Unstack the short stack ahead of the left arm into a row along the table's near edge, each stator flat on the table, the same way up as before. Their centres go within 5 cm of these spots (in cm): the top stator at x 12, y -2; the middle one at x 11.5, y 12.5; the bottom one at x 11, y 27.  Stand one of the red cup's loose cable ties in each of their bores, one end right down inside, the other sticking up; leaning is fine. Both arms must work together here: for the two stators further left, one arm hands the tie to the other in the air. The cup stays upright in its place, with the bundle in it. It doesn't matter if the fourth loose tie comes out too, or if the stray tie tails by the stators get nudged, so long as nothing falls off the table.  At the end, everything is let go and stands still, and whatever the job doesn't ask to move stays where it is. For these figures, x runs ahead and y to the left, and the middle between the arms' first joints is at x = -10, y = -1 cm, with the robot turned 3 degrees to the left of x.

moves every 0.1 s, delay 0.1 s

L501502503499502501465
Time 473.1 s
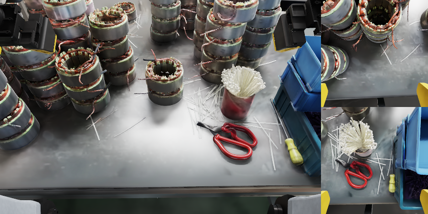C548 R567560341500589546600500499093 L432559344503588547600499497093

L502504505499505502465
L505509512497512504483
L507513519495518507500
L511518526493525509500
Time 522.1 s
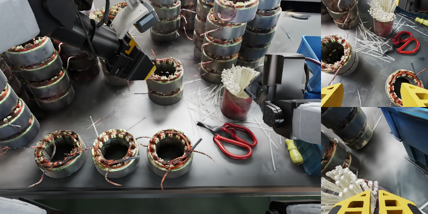C548 R568602361530548582570548447004 L491571348568565533544499410057

R507471499495499500498
R506465499494498500498
R505464496493497500498
R504467494492497500498
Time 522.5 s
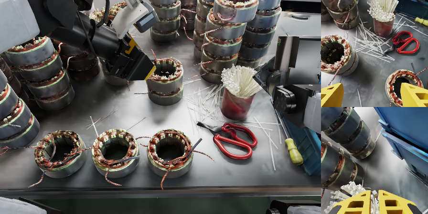C548 R571589362531546583568550446004 L491571348568565533544499410057

R503469492491497500498
R503469491490497500498
R498461485491497500498
R494453479492497500498
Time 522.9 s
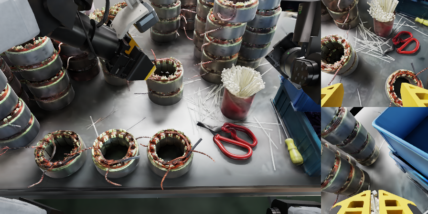C548 R574576361532548582568549445004 L491571348568565533544499410057

R479467481490493508498
R467486485488490516498
R453513493484486525498
R444529499482484531498
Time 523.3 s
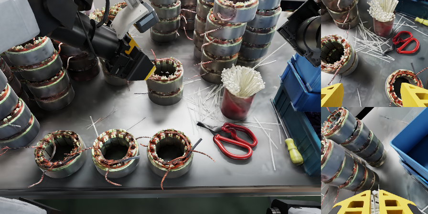C548 R570562358526549583568553448004 L491571348568566533544499410057

R439534503483484534498
R437529504485484536498
R436522504487485537498
R436519505487485537498
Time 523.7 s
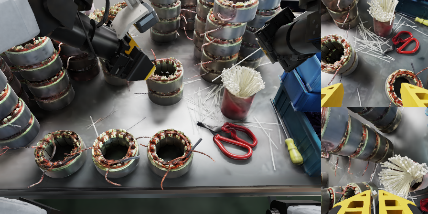C548 R555571360497563578557565450004 L491571348568566533544499410057

R436517506488485537498
R437515507489485536498
R443512507491487533498
R449512506491488529498
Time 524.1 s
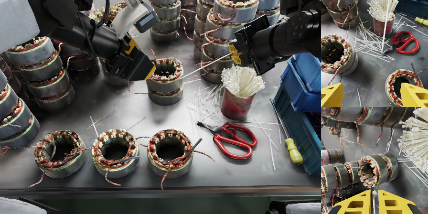C548 R539576363467564569540576449004 L491571348568566533544499410057

R461509504493490523498
R470505503495492517498
R479503501496494512498
R484503500497496508498
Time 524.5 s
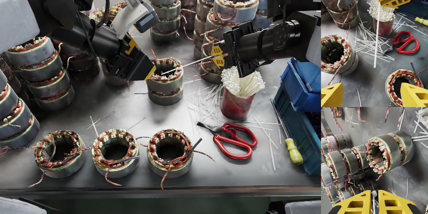C548 R530579364450558564529581449004 L491571348568566533544499410057

R487505500496496505498
R489507499496497504498
R490506499496497504498
R490506499496497503498
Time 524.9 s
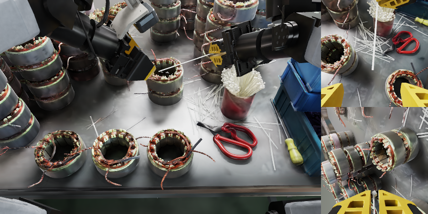C548 R528578364448557564527582449004 L491571348568566533544499410057

R492506499496497503498
R495504499497498502498
R498501499
hold
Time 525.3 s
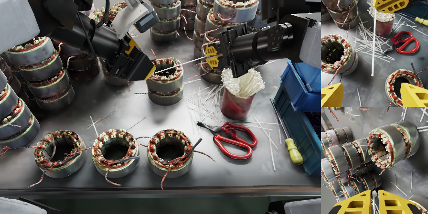C548 R526580364445557561526581447004 L491571348568566533544499410057

hold
hold
hold
L502502501500500500476
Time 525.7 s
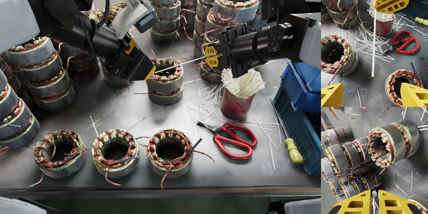C548 R526580364444557561525581447004 L491571348568566533544499410057

L505504502500501500476
L511511506500501500488
L515517509500502500500
L519521513
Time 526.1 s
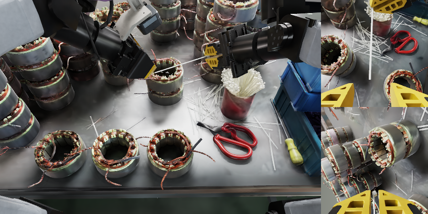C548 R526580364444557561525581447004 L493573348569566530542498409034

L520525515501500500500
L518526515
L515525515501499500500
L510520514502498500500
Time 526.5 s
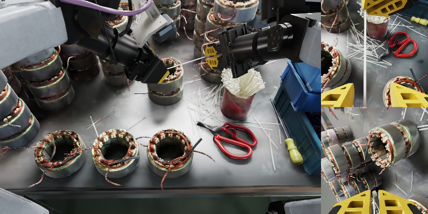C548 R526580364444557560525581447004 L500578350570566527538497407034

L506516512502497500500
L502512509502497501500
L500509507502497501500
L498509506501497501500
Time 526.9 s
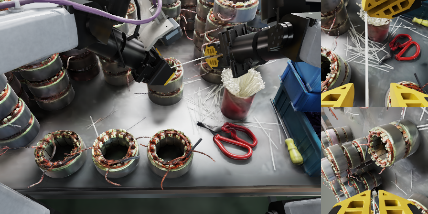C548 R526580364444557560525581447004 L503581352571565527537498407034

L498510506500497501500
L498510505500497502500
L498510505500497502500
L498509504500497501500
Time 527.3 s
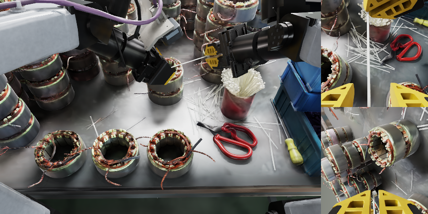C548 R526579364444557560525581447004 L503581353571565528538499407034

L498506502
L499503502
hold
hold
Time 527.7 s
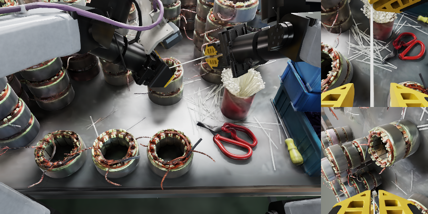C548 R526579364444557560525581447004 L502583354570566529540499408034

hold
hold
hold
L500500499500500500466
L500500499500500500466
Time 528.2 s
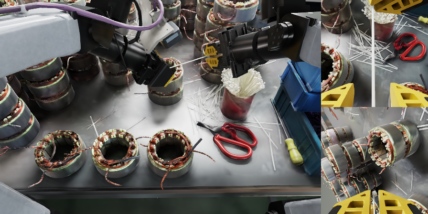C548 R526579364444557560525581447004 L502583354570565530540499408023

L500500499500500500488
hold
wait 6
R500500500501500500524
R500500500501500500524
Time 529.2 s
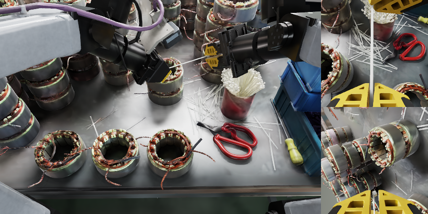C548 R526580364444557560525581447007 L502583354570566529540499408001

R500500500501500500516
L500498500
L500498500
L500498500
L500498500
L500498500
R505499499 L494498497
R510497498 L489498495
R522495495501501497500 L473499486499499502499
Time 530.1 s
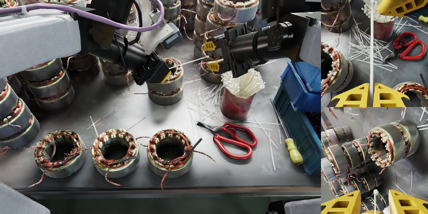C548 R527580364445557561526581447025 L502584353569566529540498408001

R533494491501501495500 L458497477498498504499
R538497484503504487500 L443496467494495508499
R538498479505506480500 L436498459490493512499
R539502476507508474500 L432504453486492516499
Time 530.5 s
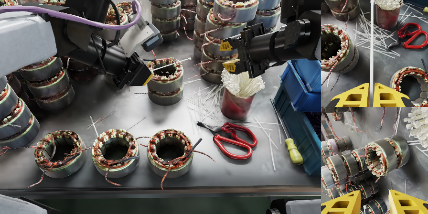C548 R537579364452559565529581448025 L489582350564569534546500411001

R545513476506511470500 L429510450483491519499
R550523477503514469500 L427511448482490520499
R552525479503515468500 L427508448482490521499
R549525483504516467500 L428504448483490521499
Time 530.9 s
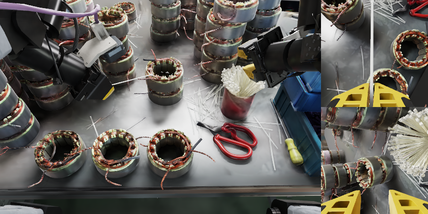C548 R548579357473561575545576454025 L467584338548582531558497419001

R547523487506516467500 L429502448483490521499
R540523496509516467500 L429503447482490521499
R535522502511515467500 L429503447481491522499
R526518507511513470500 L431505448480491522499
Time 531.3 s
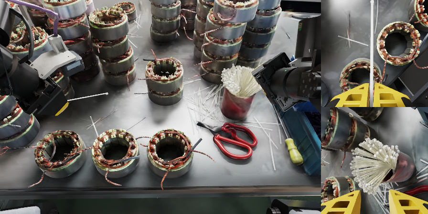C548 R559592351505562578562560448025 L440585327522594525573501432001

R523512511512513473500 L432505449479491522499
R519501512512512479500 L448519460479494519499
R516497511510510484500 L464532472478497516499
R513493508508509490500 L485546486478500510499
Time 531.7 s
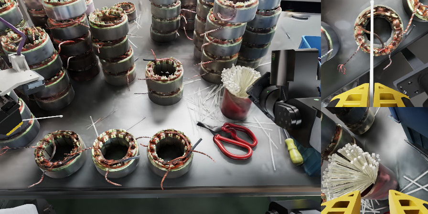C548 R562599352521556580569549448025 L423588317502599514580506441001

R511492505506507493500 L494552497480500507499
R508495503504505496500 L499545504486499506499
R506498501502504497500 L499537505490498506499
R505500501501503497500 L498525503493497505499
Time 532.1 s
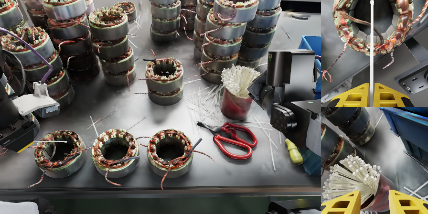C548 R564596354527550582570549448026 L422604317496600495578500437001

R505502500501503497500 L498518501494497503500
R503502500 L498510497495497502499
R502501500 L499507494494498501499
L500504491494498501499
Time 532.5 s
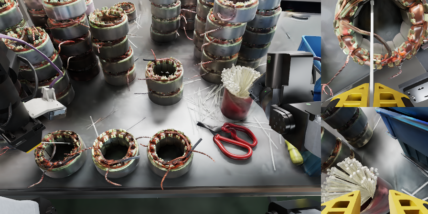C548 R565597354530549582570548446026 L422609320494600495579502438001

L501504491494499500499
L501504490494499500499
L501504490494499500499
L501503491494499500499
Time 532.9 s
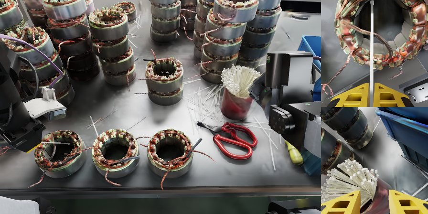C548 R565597354531548582570548446026 L422609319493600494579502439001

L501502492495499500499
L501501493496500499499
L502500493497500499499
L502500494
